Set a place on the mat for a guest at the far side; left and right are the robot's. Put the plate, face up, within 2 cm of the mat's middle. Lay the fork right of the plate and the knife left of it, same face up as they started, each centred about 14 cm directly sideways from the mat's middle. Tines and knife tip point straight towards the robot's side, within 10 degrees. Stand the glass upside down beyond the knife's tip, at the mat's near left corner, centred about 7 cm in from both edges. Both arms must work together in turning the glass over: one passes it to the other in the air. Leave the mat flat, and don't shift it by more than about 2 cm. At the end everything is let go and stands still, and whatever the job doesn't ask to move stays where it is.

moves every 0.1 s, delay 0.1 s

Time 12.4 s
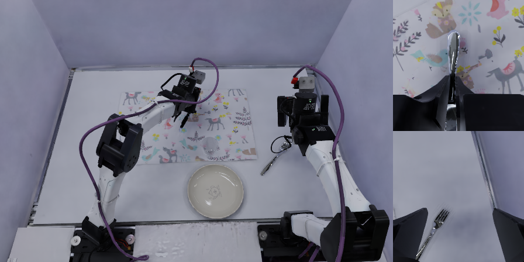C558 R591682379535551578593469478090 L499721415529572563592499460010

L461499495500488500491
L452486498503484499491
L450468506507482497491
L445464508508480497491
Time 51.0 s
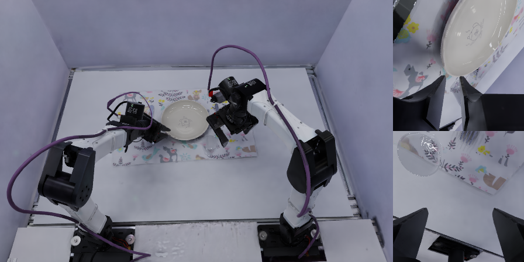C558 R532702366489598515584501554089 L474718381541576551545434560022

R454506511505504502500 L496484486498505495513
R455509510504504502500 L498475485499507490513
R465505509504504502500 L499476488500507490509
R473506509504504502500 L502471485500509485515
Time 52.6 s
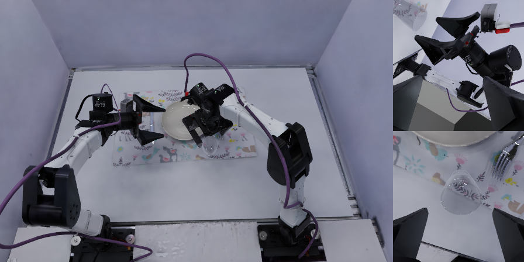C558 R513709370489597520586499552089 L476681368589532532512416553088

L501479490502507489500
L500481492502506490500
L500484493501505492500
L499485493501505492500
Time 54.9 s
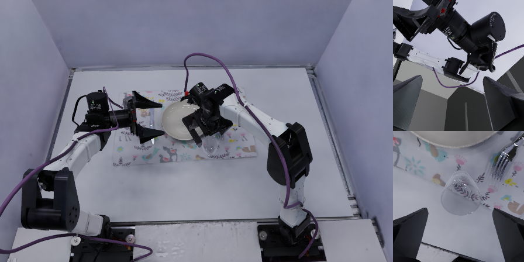C558 R513709370488597520586499552089 L477671364596513523500414551088

R502524499
R500521500
R499519501
R500516501
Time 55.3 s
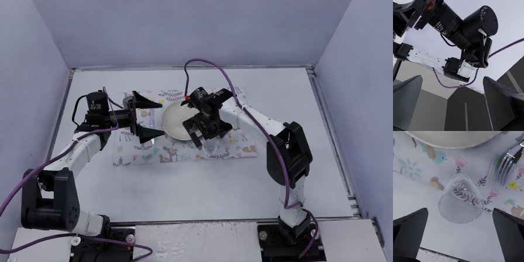C558 R514714370489597520586499552089 L477671364596513523500414551088

R500515501
R501515500
R501516499
R501517498
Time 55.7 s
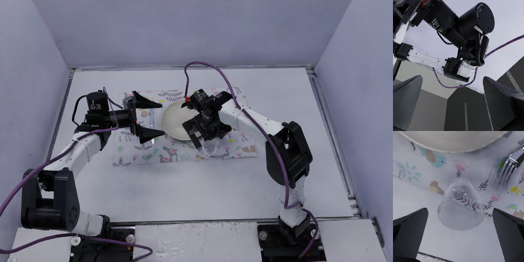C558 R513716370488597521586500552089 L477671364596513523500414551088

R501516498
R501513498
R502511499
R502510498
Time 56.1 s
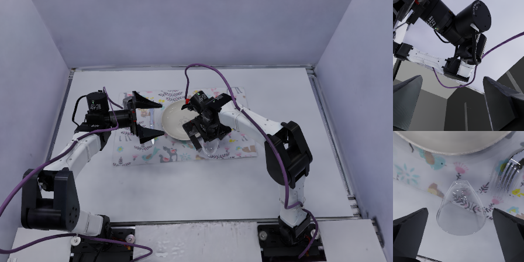C558 R513718370488597521586500552089 L477671364596513523500414551088

R503510498
R502510497497500499500
R503510497497500499500
R502509497497500499500
R501508497
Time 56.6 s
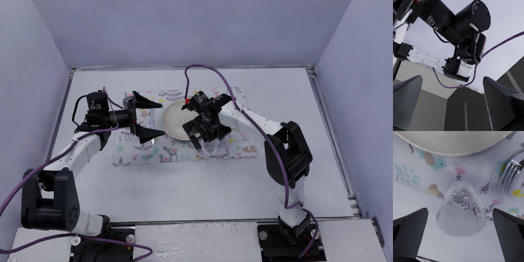C558 R513719370488597521586500552089 L477671364596513523500414551088

R500505498
R500502499
hold
hold
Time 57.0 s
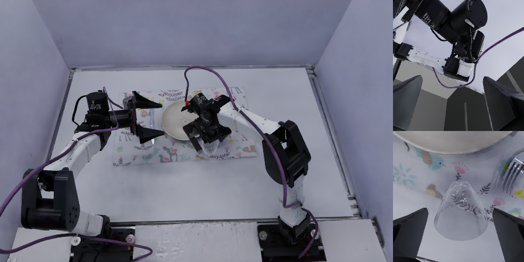C558 R514721370489597519586499552089 L477671364596513523500414551088

hold
R500499500500500500460
R500499500500500500460
R500499500500500500460
R500499500500500500460
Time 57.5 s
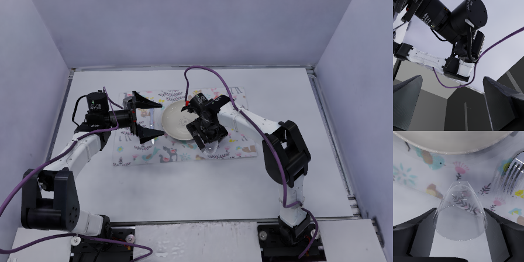C558 R514721369489597519586500552061 L477671364596513523500414551088

R500499500500500500460
R500500500500500500460
R500493500
R500485500
R500475500
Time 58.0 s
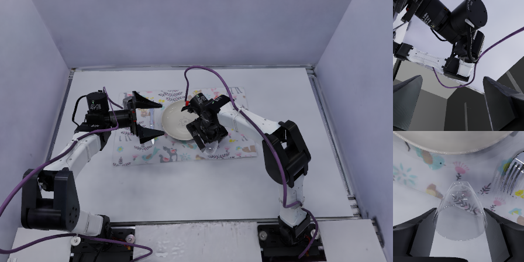C558 R514721369489598519586500552061 L477671364596513523500414551088

R500465501
R500463501
R501465499
R503476497
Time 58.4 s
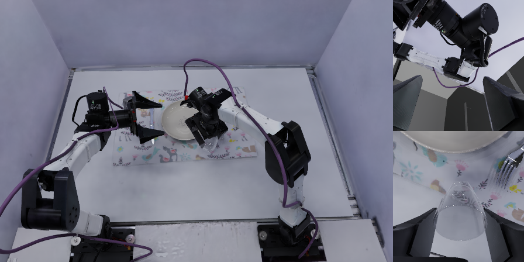C558 R513713370488597520586500552061 L477671364596513523500414551088

R503484497
R503490497
R502490499
R500490500
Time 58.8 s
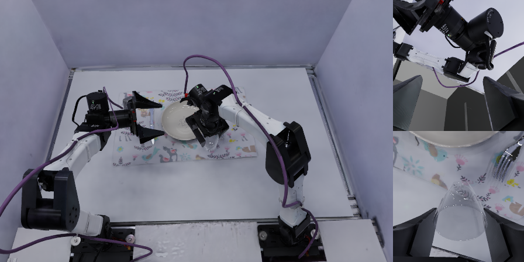C558 R513711370490598518586499552061 L477671364596513523500414551088

R500490501
R499491502
R500493501
R500494501
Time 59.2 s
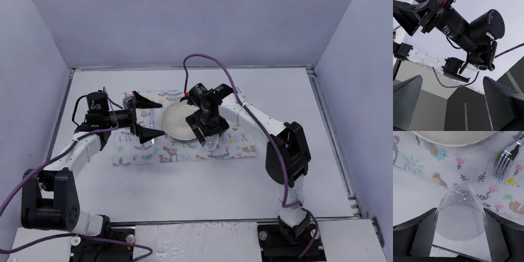C558 R513710370490598518586499552061 L477671364596513523500414551088

R500496500
R500496500
R500496501
R500496501
R500496501
R500497501
R500497500
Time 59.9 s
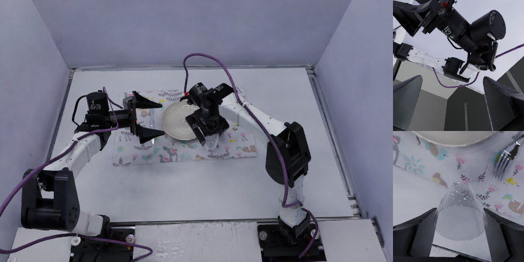C558 R513709370489598518586499552061 L477671364596513523500414551088

hold
hold
hold
hold
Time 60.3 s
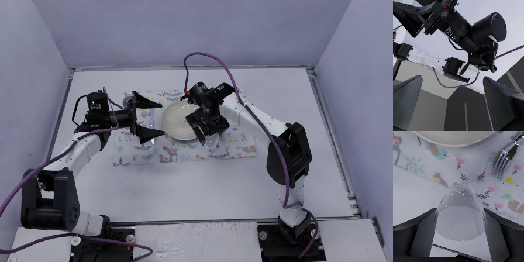C558 R513708370489597519586500552061 L477671364596513523500414551088

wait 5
R499498500500500505490
R498494499500500510490
R496488499500500517490
R494483498500499523490
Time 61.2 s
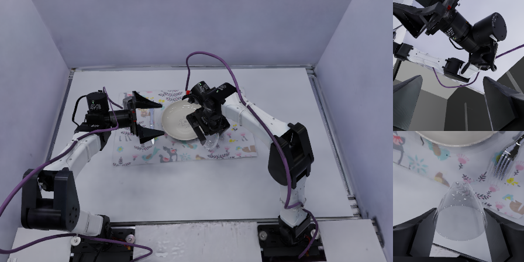C558 R514707369485597519586504551061 L477671364596513523500414551088

R489481499500499527490
R486481499500498529490
R483482499499498529490
R481483498499497530490
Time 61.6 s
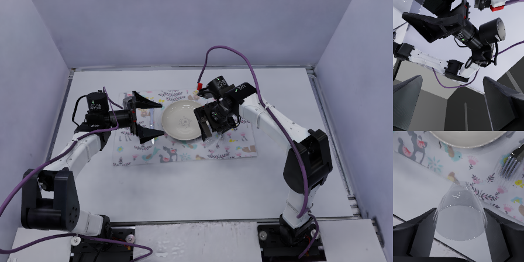C558 R514700369463591520584523549061 L477671364596513523500414551088

R481482498499497531490
R481480498499498532490
R480477499499498532490
R479475500499498533490
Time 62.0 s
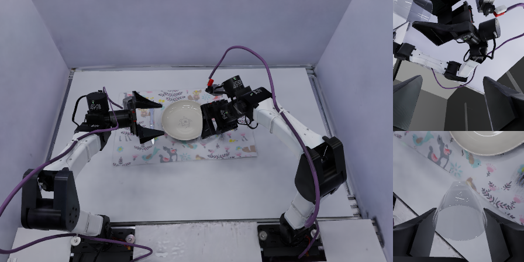C558 R512695368441579519575544549061 L477671364596513523500414551088

R479474499499498533490
R481474498499498533490
R482472498499498534490
R482469499500497534490
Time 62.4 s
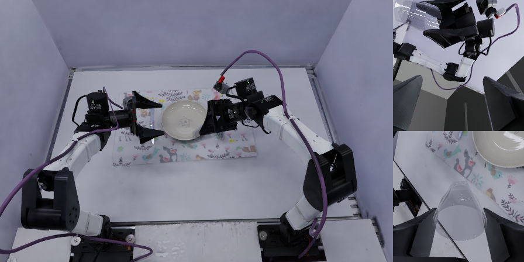C558 R510690367422560520561563547061 L477671364596513523500414551088

R483468499501497534490
R483466499501497534490
R485466498501497534490
R487463499502497534490
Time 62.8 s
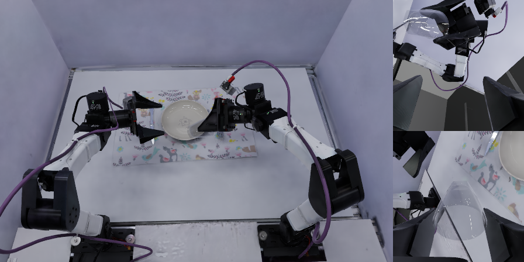C558 R507684367409536521542579545061 L477671364596513523500414551088

R489464499503497532490 L508500501
R491465498503497528490 L514500501501500499500
R493470498504497524490 L518500502
R494480499502497518490 L517499501
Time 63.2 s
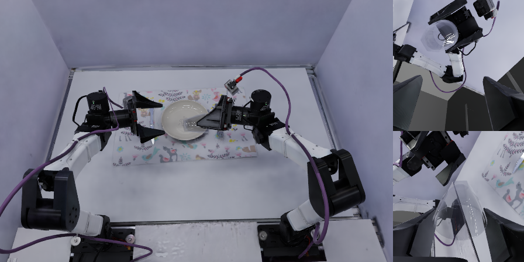C558 R505676367403510521519587546061 L478671365596513524499414551088

R496490500500497513490 L515498503
R497497500499498510490 L513500503
R497500499499498508490 L513501503
R498503500498499508490 L514502503
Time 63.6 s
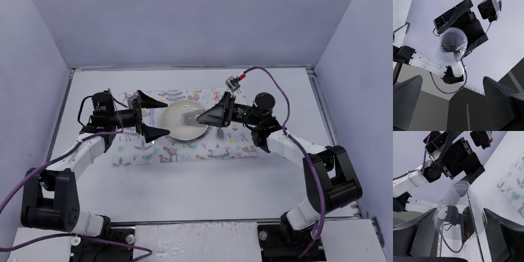C558 R504669367402496520507587549061 L481670365596512524499413549088

R497504500498499507490 L514503503
R497506500497500506490 L513504503
R498507500498500504490 L510504503
R498508501498500503490 L507505504
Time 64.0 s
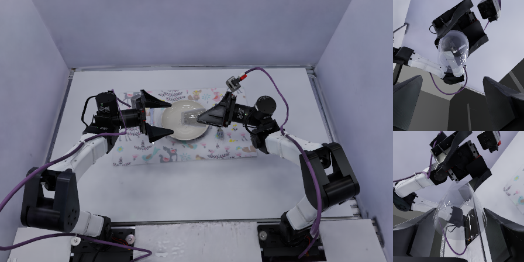C558 R504668366402491519501587549061 L484669365596512524499412548088

R499510503497500502490 L505506504
R498512503497500501490 L505506503
R498513503496500501490 L505506503
R498511502497500500490 L505506502
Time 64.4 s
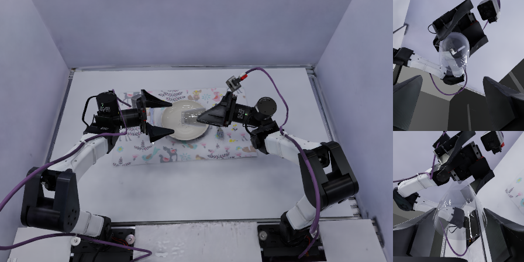C558 R504668366402489518499587549061 L485669365596512525499412548088

R499506501 L505505502
L503503501
hold
hold
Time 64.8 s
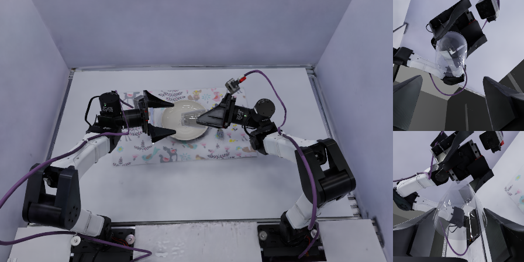C558 R503670367402489518499588547061 L486671365596512524499414551088

hold
hold
hold
L506502500
L512503500
